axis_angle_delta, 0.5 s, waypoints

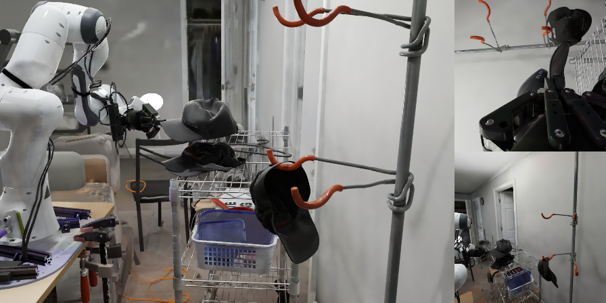R 300 385 162, 77 -63 6, 10 3 -99, 6. Camera 575 -1095 417, -3 97 -23, 100 4 0

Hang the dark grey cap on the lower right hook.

position: 3.3 -18.8 -0.9; rotation: 0.96 -0.29 -0.03 18.4; gripper: 0.0
